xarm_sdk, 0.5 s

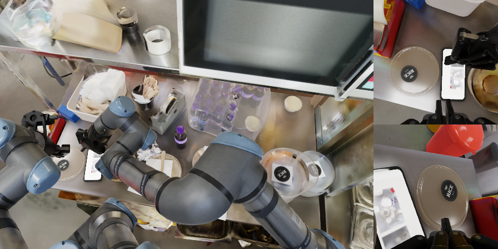R 379 460 87, -31 61 -73, 18 79 59, 0. L 304 465 220, 20 4 -98, 26 -97 2, 8. Camera 77 -6 1040, 45 8 -89, 17 -99 0
right.set_servo_cartesian([378.8, 459.9, 86.5, 141.1, -20.8, -177.0])
right.set_gripper_position(1)
left.set_servo_cartesian([304.2, 465.2, 220.5, 179.1, -11.7, 15.1])
left.set_gripper_position(78)

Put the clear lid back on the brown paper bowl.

right.set_servo_cartesian([414.7, 566.2, 52.9, 130.5, -1.9, -157.9])
right.set_gripper_position(0)
left.set_servo_cartesian([251.8, 508.4, 63.9, 178.2, -0.7, 21.4])
left.set_gripper_position(73)
